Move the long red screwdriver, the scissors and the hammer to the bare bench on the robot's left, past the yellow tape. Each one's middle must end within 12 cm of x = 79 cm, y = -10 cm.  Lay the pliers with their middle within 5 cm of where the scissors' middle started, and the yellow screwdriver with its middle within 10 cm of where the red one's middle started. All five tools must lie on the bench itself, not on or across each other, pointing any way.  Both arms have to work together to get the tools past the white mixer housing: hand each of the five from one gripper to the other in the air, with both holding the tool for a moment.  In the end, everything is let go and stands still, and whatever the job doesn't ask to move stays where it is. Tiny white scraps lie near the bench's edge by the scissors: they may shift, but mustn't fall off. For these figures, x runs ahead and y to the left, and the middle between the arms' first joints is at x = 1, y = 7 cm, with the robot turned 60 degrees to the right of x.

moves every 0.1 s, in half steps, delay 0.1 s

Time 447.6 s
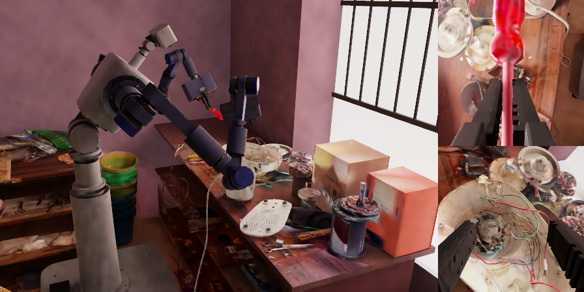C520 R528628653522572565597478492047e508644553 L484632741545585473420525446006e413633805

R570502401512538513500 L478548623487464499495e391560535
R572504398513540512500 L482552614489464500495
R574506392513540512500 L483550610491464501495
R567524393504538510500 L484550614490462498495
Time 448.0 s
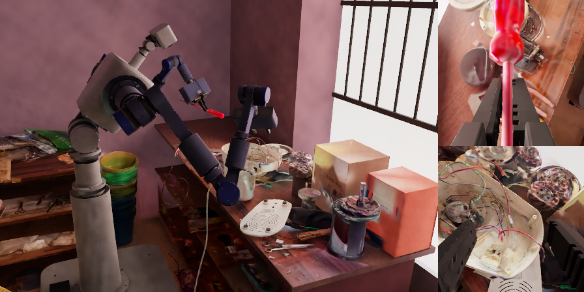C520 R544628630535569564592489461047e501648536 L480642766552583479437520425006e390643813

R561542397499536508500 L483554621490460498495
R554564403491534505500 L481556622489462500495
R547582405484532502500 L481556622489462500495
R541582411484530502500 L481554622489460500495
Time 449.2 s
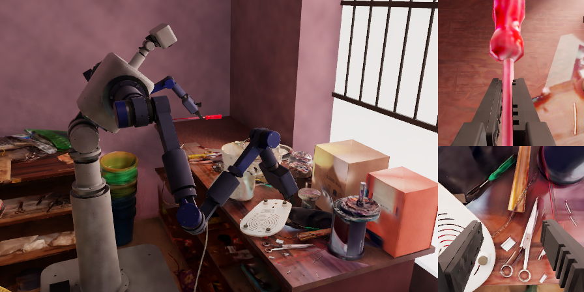C520 R559677571541591510530497405038e477658515 L471676843561579512518501402006e350655811

R481556447502534522500 L491570565500480500495
R490534466501522513500 L491576563498482499495
R494518483500510506500 L492580562498482499495
R497506492 L498576549500486500495
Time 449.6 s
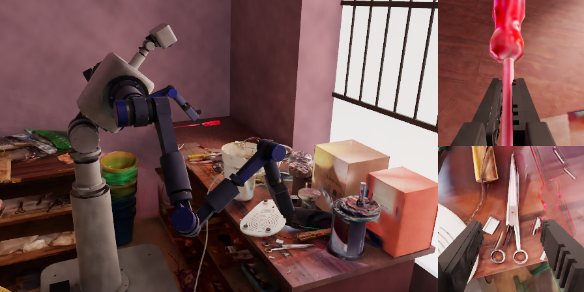C520 R557685563532595504513500401038e474661515 L469692857559578520533500406006e350658807

L501574535500490500495
L504564521
L508556507
L506540502
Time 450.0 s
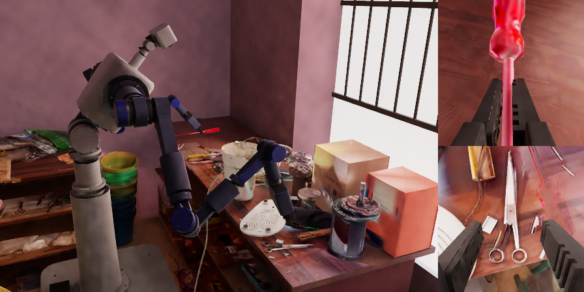C520 R557686563531595504512500401038e474661515 L470706863558578523537500407006e351660805

L503526499
L503516499
L500508500
hold
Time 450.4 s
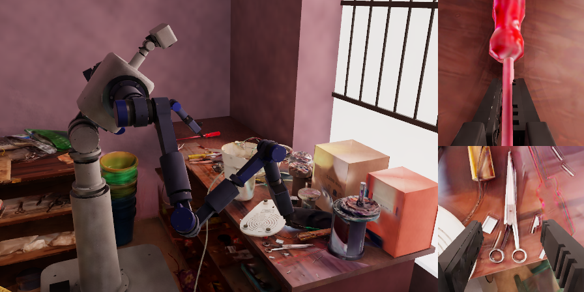C520 R557686563531595504512500401038e474661516 L470710863558578523537500407006e352661803

hold
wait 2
R502508501500500504500 L500500500500500500522
R506516502499500508500 L500500500500500500522
R516544504497502523494 L500500500500500500513
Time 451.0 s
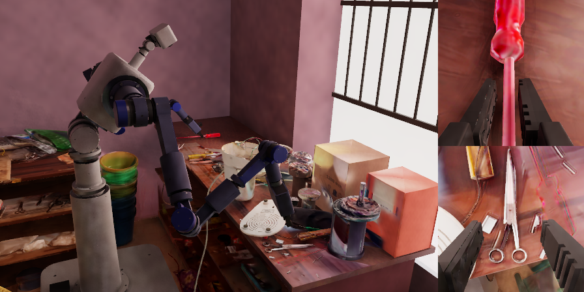C520 R557687563528596503512500401038e477660517 L470710863558578523537500407027e352661803

R523568503496502535494
R524568505497500533500 L498488499
R519566506497500529500 L494476498
R511556505498500516500 L487446495
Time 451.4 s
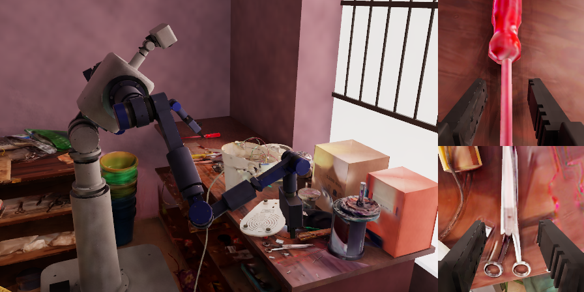C520 R561703563503600500511500401034e484658523 L470708862558578523537500407027e351660804

R506548502500500506500 L481422492
R502530501 L479412494
R499514502 L477408493
R500506500 L484438496
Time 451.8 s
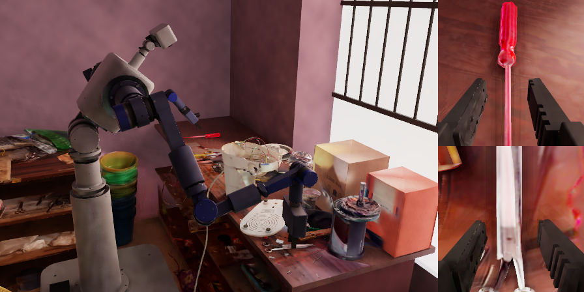C520 R562709564500600500511500401034e486658527 L465690860557579523537500407027e348658807

L494470500
L498488499
hold
hold
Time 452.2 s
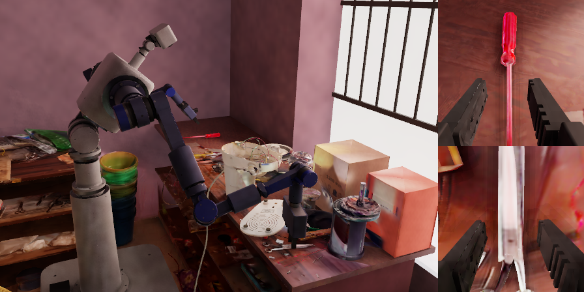C520 R562710564500600500511500401034e486659527 L464687860557579523537500407027e347656809

hold
R500504500
R501506503
R501506503
R502506501
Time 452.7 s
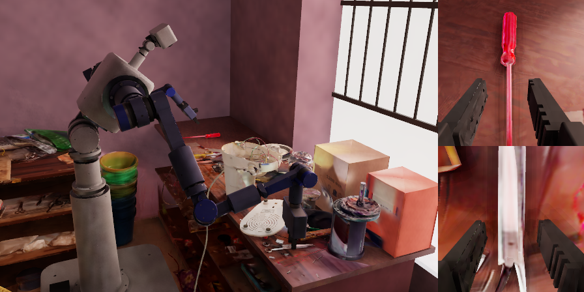C520 R562711564500600500511500401034e486659527 L464687860557579523537500407027e347656809

R502506501
R501506503
R499506502
R500506500
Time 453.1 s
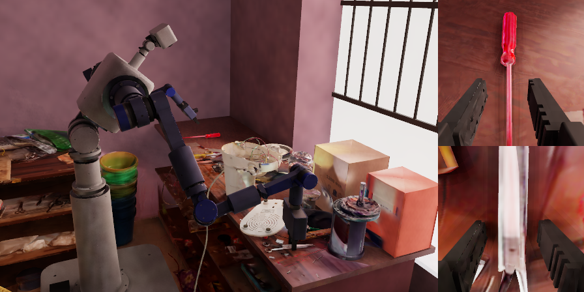C520 R563712564500600500511500401034e486659527 L464687860557579523537500407027e347656809

R500508500
R500508500
R500500500
R500500500
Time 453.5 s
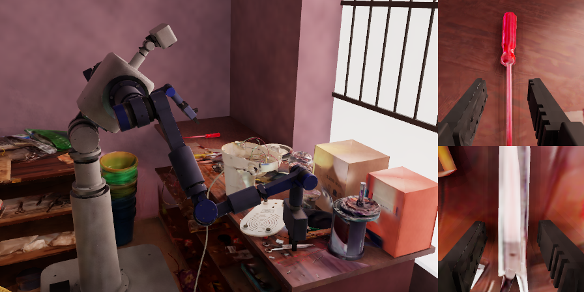C520 R563712564501600500511500401034e486659528 L464687860557579523537500407027e347656809

hold
R500500500
R498498499
R497496501
hold
R500500500500500500467
R501502498500500500467
R500500500500500500481
R500500500500500500486
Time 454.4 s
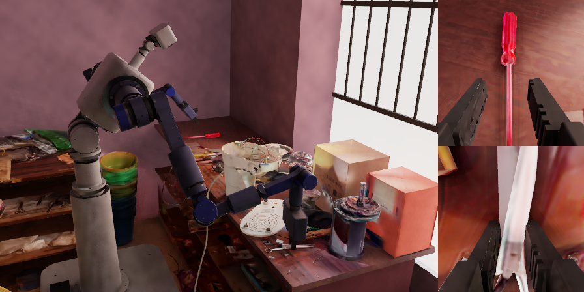C520 R563712564501600500511500401015e486659528 L464687860557579523537500407027e347656809

R500500500500500500486
R500500500500500500486
R500494500
R500488500
R500470500 L501496492500502500519
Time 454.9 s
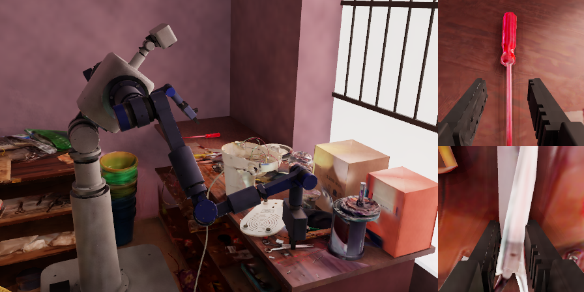C520 R562712564500600500511500401015e486659527 L464687860557579523537500407027e347656809

R497454501 L502490486502504501519
R500434511502492490490 L505474457503512503507
R502418520503484482490 L508456428503518503500
R505408536503472471490 L509446413504522502500
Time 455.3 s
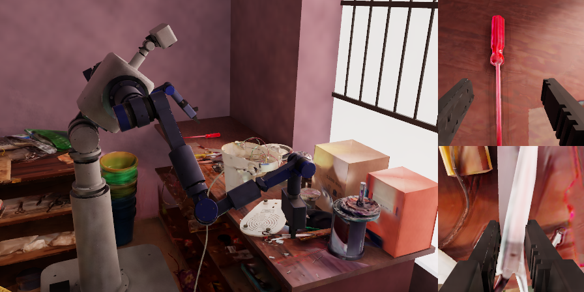C520 R562698567507600502517501401015e487657525 L465681851558579519529502404046e347655810

R507402552505464461490 L511442405504526502500
R508400559507460457490 L512438397505528504500
R507400561507458455490 L513432393506528502500
R506404559507460457490 L514430391506528502500
